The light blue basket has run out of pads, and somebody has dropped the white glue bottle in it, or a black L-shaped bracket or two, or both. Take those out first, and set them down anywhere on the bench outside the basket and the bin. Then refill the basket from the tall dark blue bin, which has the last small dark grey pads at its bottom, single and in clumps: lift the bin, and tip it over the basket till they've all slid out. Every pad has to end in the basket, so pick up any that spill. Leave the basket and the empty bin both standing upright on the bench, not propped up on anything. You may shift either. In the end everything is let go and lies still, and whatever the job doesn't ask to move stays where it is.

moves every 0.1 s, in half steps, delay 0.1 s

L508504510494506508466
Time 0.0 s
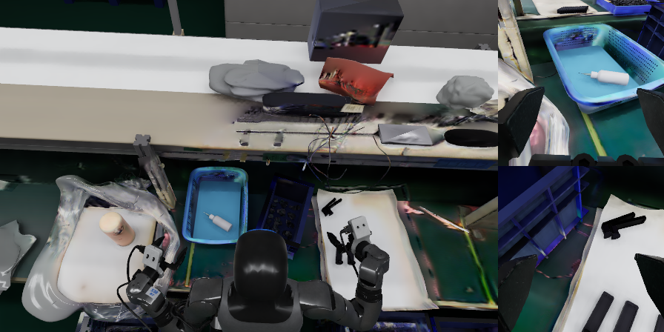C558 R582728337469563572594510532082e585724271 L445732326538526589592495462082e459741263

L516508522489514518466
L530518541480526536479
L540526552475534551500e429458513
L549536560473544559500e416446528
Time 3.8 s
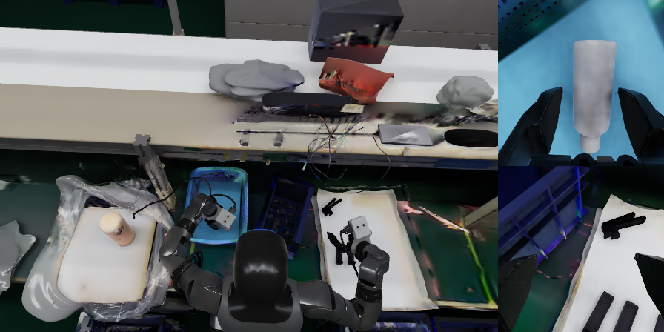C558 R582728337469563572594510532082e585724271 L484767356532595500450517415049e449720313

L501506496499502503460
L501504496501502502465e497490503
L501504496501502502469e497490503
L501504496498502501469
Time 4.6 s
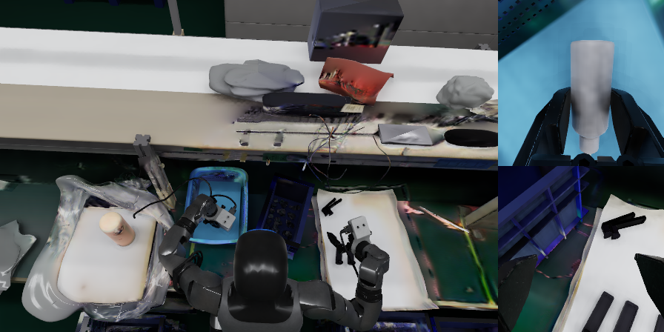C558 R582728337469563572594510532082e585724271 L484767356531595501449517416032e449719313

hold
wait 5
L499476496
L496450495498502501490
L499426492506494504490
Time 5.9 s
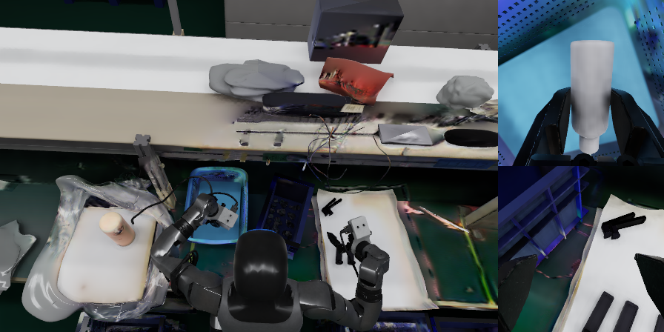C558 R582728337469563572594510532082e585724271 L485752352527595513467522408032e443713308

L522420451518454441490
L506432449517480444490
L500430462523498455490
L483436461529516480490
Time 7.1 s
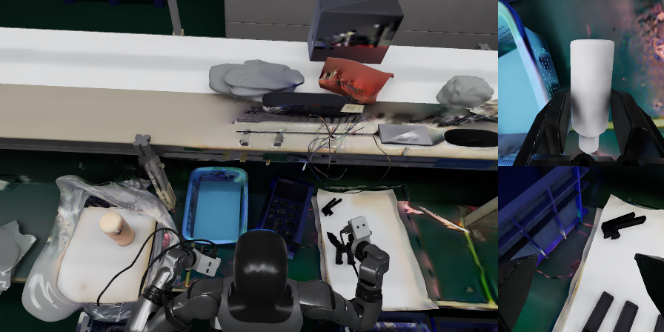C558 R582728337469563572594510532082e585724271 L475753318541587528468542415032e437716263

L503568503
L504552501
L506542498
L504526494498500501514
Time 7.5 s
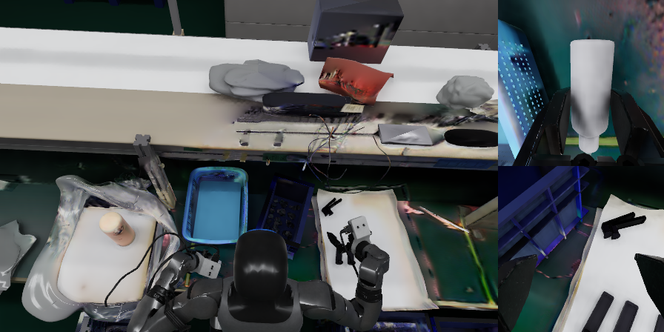C558 R582728337469563572594510532082e585724271 L475763319540587528468542415032e438718263

L504514492498500501513
L502506493500500500511
L503504495
L503502495
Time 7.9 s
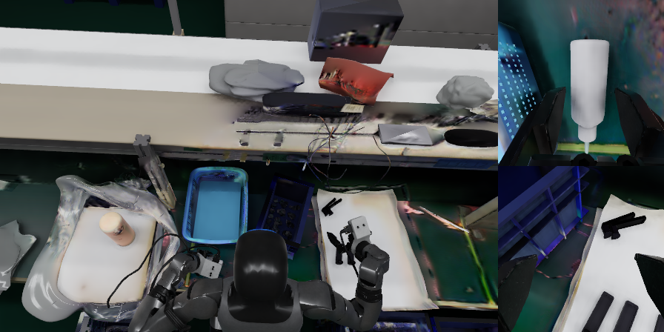C558 R582728337469563572594510532082e585724271 L476764319540587529468543415043e438719264

L502502493
L503502495
hold
hold
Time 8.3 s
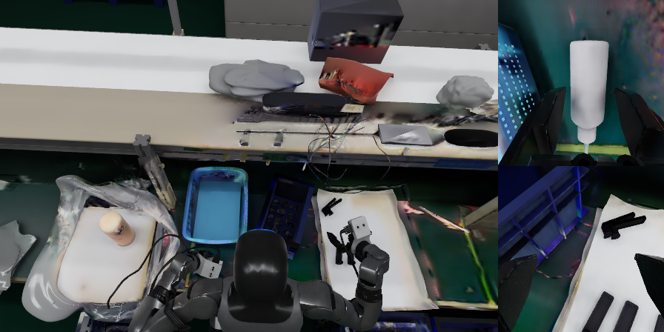C558 R582728337469563572594510532082e585724271 L476764319540587529468543415043e438719263

hold
hold
hold
R487498506498490494464 L496486493498502501500
R477496512497480486464 L492472488499504503500
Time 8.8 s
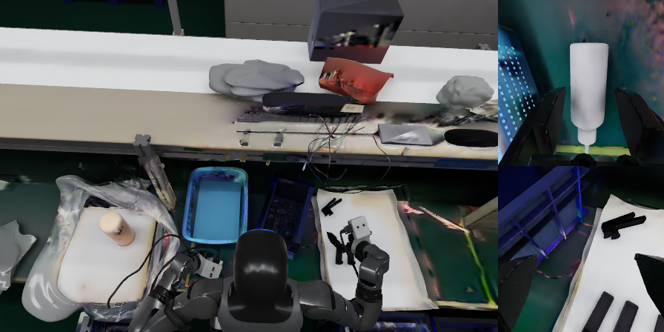C558 R582728338469563571594509533069e586722272 L476764318540587528467542416043e438718263

R454492521495462472477 L484444484
R439492526492450463495 L480426485503502497500
R422488532491440454500 L469424502502476474500
R416490532493436452500 L460432520501450451500
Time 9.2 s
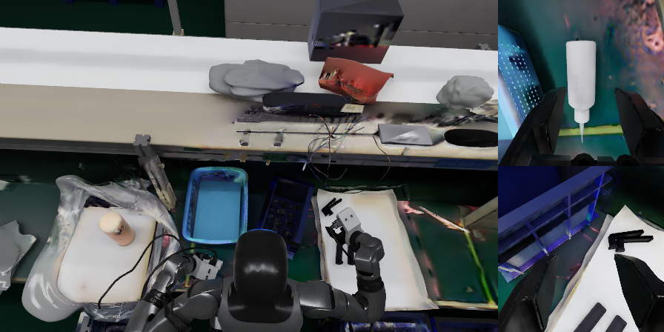C558 R572725343466572561582491556047e590715279 L473755315541587528469542415043e439714258

R412492527495438453500 L454444528498428437500
R413496523498438454500 L453450528497422434500
R415502518501442458500 L454452526497424434500
R421508516503444457500 L453454524498426435500
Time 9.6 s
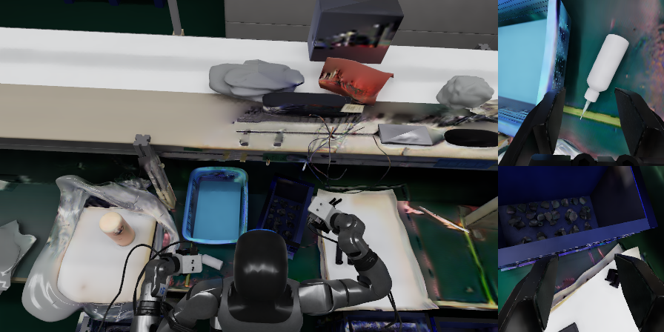C558 R555720349467580549549470582047e591703292 L464746320555569548523542412043e443716252

R426516512505444456500 L453456522500430437538
R432518512507444451500 L450456521500432437538
R438524510508442449500 L450454521504434435525
R441524511510440446500 L450454521506436435506
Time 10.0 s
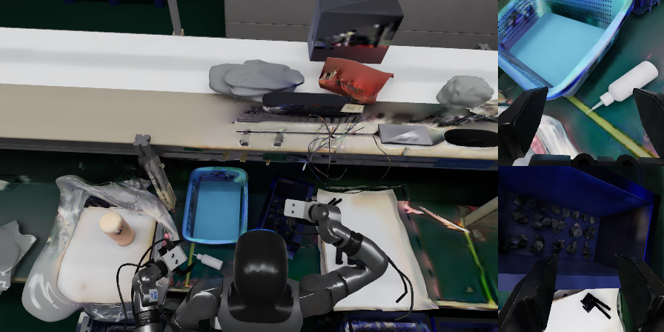C558 R540721350473586543507457590047e587696303 L456739323553548570568524431080e448719248

R447524513510440446500 L453458518506444443500
R451518516510440446500 L456462514506452449500
R455516517508440449500 L463470510506464460500e516518499
R455512517508440449500 L471478508504472469500e515518499
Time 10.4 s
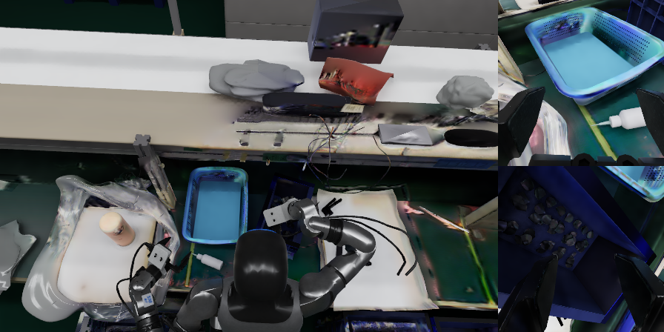C558 R529725351484590539460458581047e579691313 L448733326543531585589502455081e451721246

R463510514506448456500 L480486502503482482500
R471506514506454460500e458468526 L487494498499490492500
R481502513505468471500e470466516 L491494499
R486502509505476477500 L496494499
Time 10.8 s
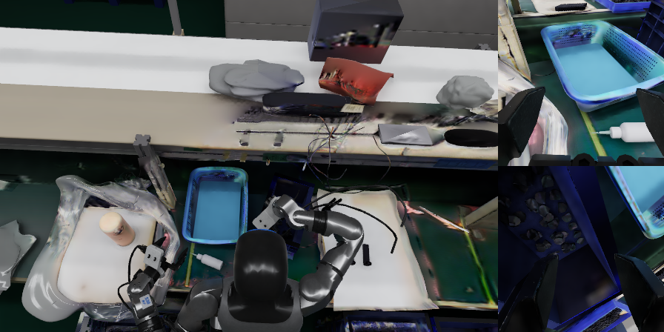C558 R523728352495592539429469563047e572688319 L446733326539527588592496461081e452723246

R491504505501486489500 L496494499
R494496506503494495500 L496494499
R495488510 L495498497
R494486508
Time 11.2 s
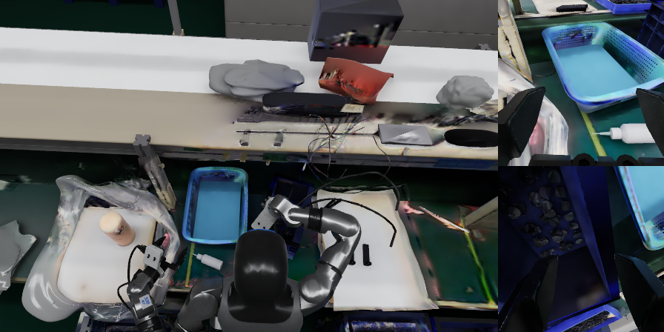C558 R523730351498593537424474559047e570686320 L446732326538527588592496461081e452723246

R494486508
R494486508
R496490508
R497492505
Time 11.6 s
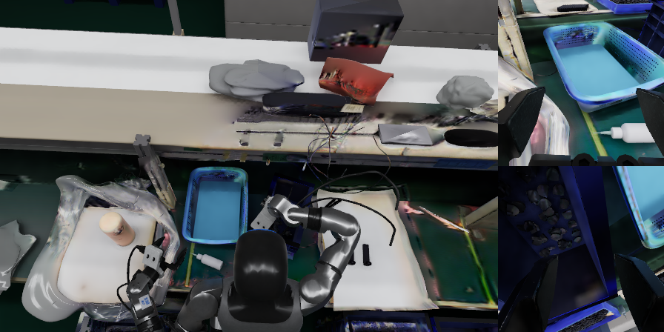C558 R522729352498592538424474559047e570686320 L445732326538527589592495462081e452722246

R497494503
R498496501
hold
hold
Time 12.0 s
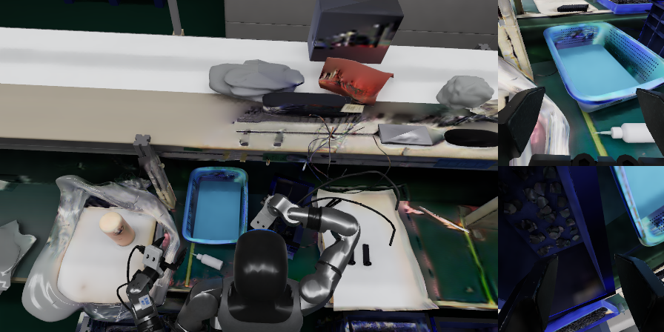C558 R522728352497592539424473559047e569685320 L445732326538527589592495462081e452722246

hold
R494504502500488487500
R487508504501474477500
R482520510498464461500
R485530511497460453500
R494546515496470461500e451486516
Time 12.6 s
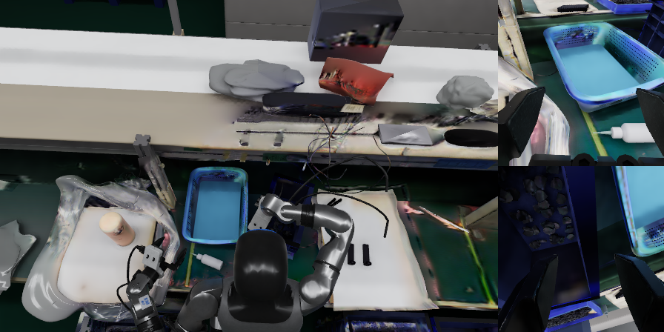C558 R517731352505592540410487542047e564685323 L445732326538527589592495462081e452722246

R508558516498484473500e468496511
R513560513496496487500
R511554507496500495500
R508530506
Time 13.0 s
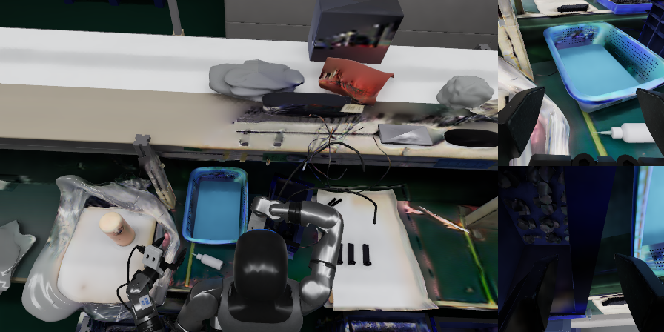C558 R518739354512591539406498535047e558684325 L445732326538527589592495462081e453722246

R505516503
R503506501499500498460
R504504501499500498460e495486497
R504504499497500499467e495486497
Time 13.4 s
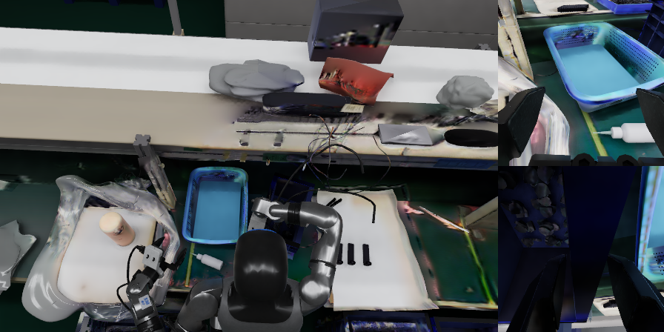C558 R519741355513591540406498535016e558685325 L445732326538527589592495462081e453722246

R503504497497500499485
R503504497497502499485
R503504497497502499485
R501504497
R502504499
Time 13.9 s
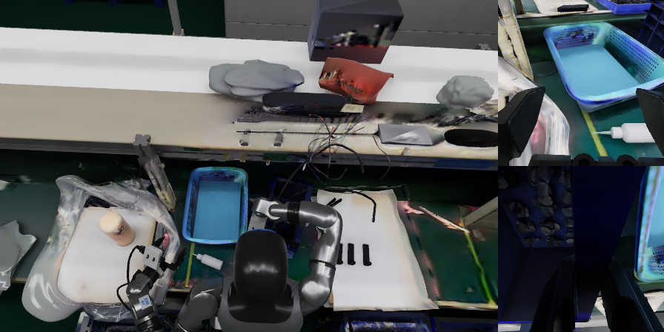C558 R518741355512591540406497535016e557684325 L445732326538527589592495462081e453722246

hold
hold
R501502497
hold
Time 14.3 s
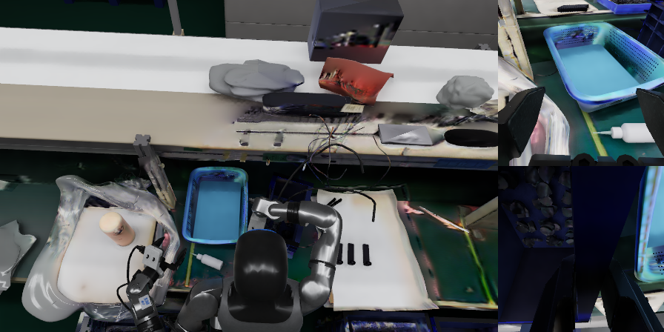C558 R518741355512591540406497535016e557683324 L445732326538527589592495462081e453722246

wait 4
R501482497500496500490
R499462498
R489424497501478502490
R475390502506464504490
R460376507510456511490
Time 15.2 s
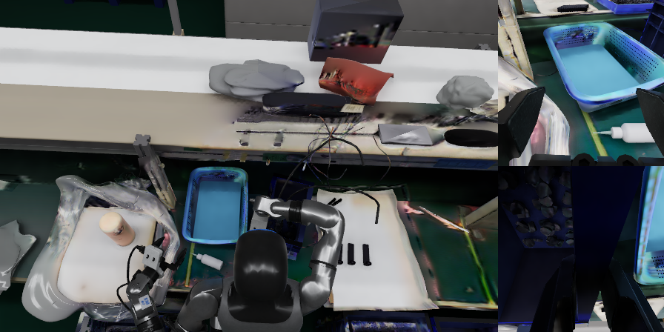C558 R518733353509592538404499527016e558680323 L445732326538527589592495462081e453722246

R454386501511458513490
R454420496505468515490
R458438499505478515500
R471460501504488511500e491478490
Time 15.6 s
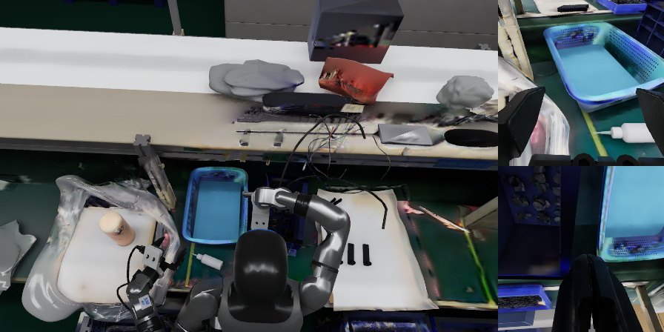C558 R512719352496591540401492508000e559674321 L445732326538527589592495462081e453722246

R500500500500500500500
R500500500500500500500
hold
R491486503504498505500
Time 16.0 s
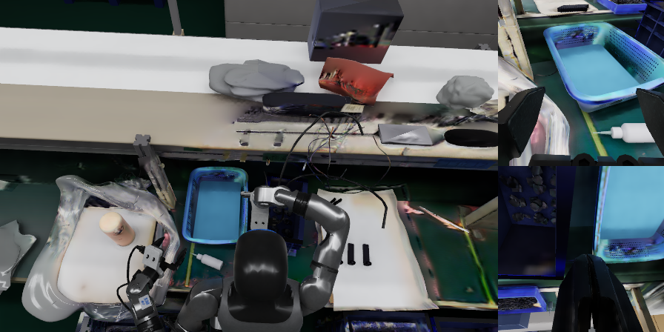C558 R512720352496592538400493507000e558673320 L445732326538527589592495462081e453722246

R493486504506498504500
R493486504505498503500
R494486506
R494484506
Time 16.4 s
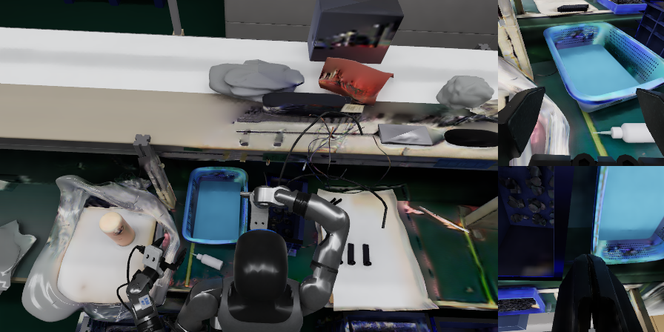C558 R511719352495592539400492506000e558673320 L445732326538527589592495462081e453722246

R496488506
R497492503e503506503
R499494503
hold
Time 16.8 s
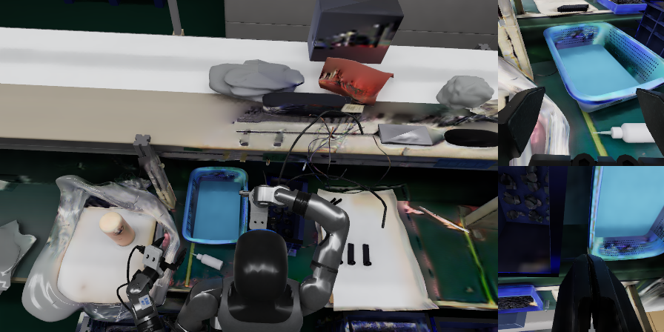C558 R510718352493592540401491505000e558673320 L445732326538527589592495462081e453722246

hold
hold
hold
R511520503496508499540
R523540505491514499540
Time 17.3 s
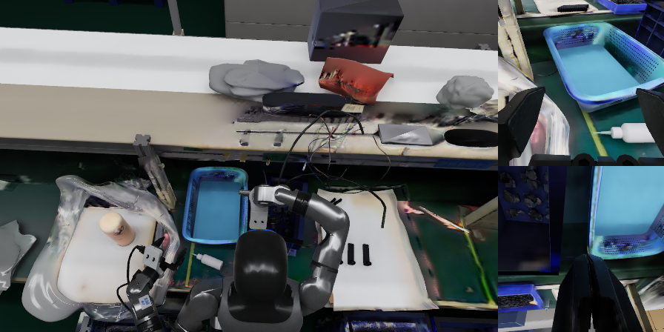C558 R511718352494592540401491506010e558674321 L445732326538527589592495462081e453722246

R533576510485522494536
R538600513484526490516
R525598513489520493505
R515584514494512496500
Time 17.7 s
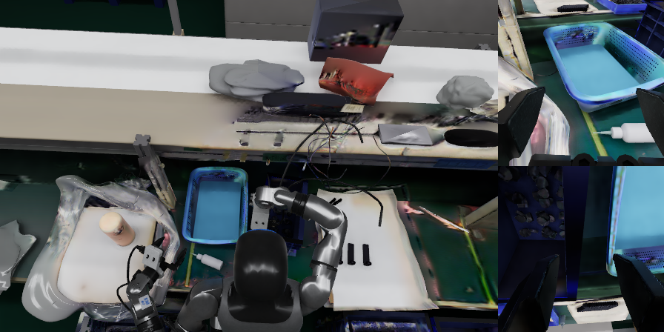C558 R516733354502595531402496520045e558679323 L445732326538527589592495462081e453722246

R508560512
R506546511
R504526507
R503514501
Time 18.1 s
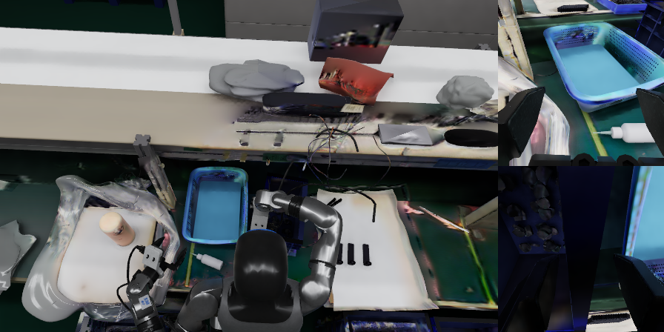C558 R516741356503595531402497521045e557684325 L445732326538527589592495462081e453722246

R502504499502500499460
R501504497500500500460
R501504497500500500468
R497502497499500503485
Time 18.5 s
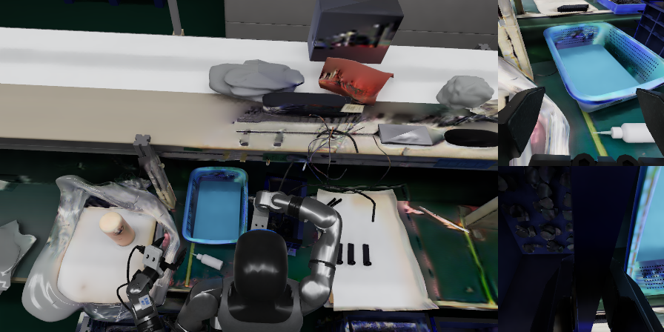C558 R517742356505595532402497522016e557684325 L445732326538527589592495462081e453722246

R497502497499500503485
R497502499499500503485
hold
hold
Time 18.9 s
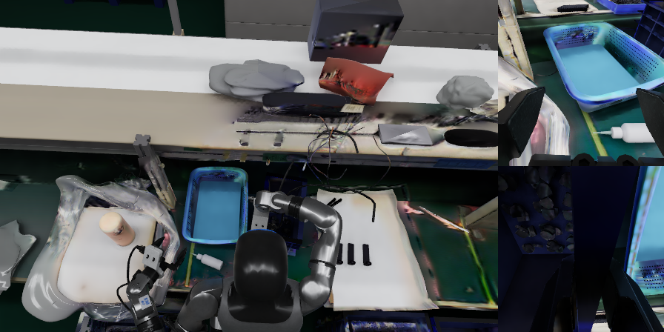C558 R517741356504595532402497522016e557684325 L445732326538527589592495462081e453722246

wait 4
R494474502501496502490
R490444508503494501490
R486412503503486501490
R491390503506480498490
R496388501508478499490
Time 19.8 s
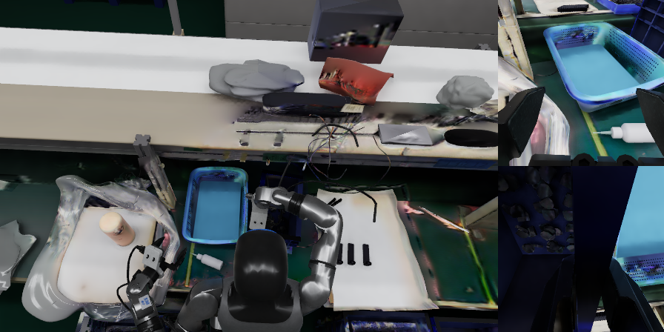C558 R513731356497595531401492515016e557680324 L445732326538527589592495462081e453722246

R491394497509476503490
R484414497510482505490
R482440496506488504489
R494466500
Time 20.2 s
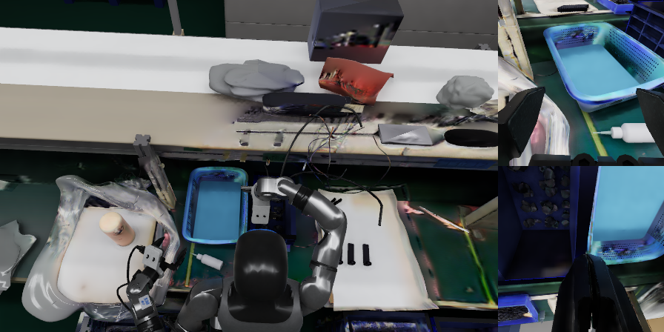C558 R510717355488594533401486503000e557675322 L445732326538527589592495462081e453722246

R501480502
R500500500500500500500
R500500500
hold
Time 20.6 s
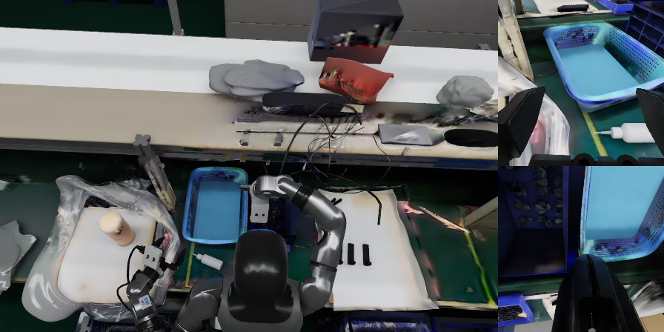C558 R509716354485594532401484502000e556674322 L445732326538527589592495462081e453722246

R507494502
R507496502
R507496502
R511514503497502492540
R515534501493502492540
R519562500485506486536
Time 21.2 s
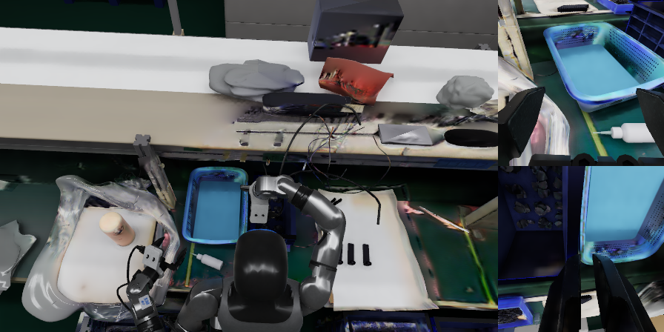C558 R509718354487595530401485503029e556676322 L445732326538527589592495462081e453722246

R525578500480510479516
R515582499480510477505
R507578502485512480500
R502572506492508484500
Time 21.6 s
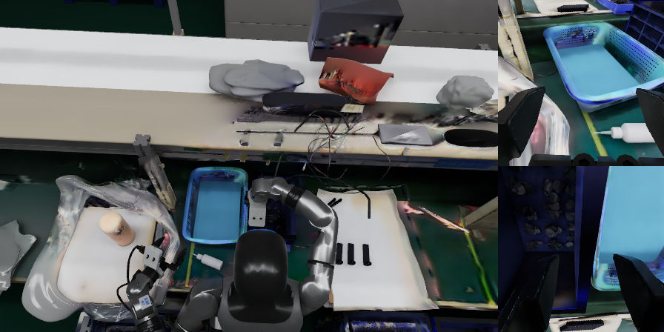C558 R509732352497598518400496507045e552681325 L445732326538527589592495462081e453722246

R506566511499508490500e475524508
R509556514500504494500e487518504
R513548513
R511538509
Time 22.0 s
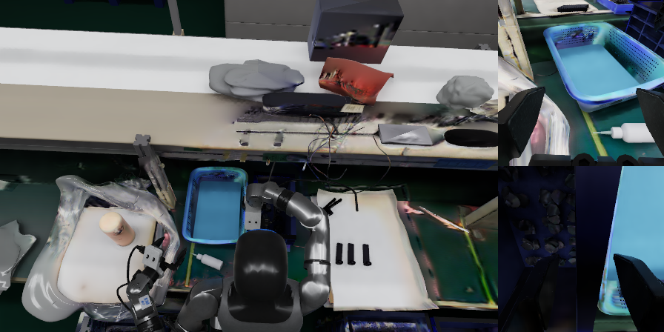C558 R509742353502599516401500510045e548685326 L445732326538527589592495462081e453722246

R511530507
R508518506
R508510506
R508506504
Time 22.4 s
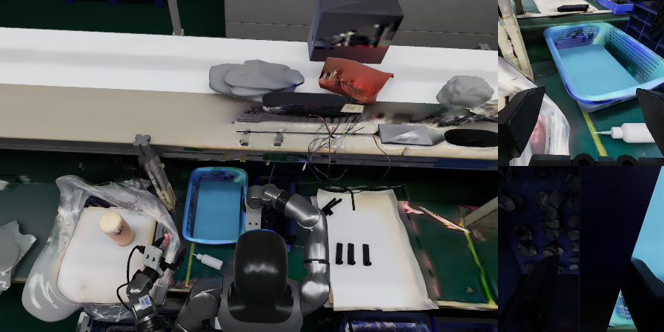C558 R510745354502599516401500510045e548688327 L445732326538527589592495462081e453722246

R507506502
R507504502501500497460
R507502502501500497460
R504502501501500497468
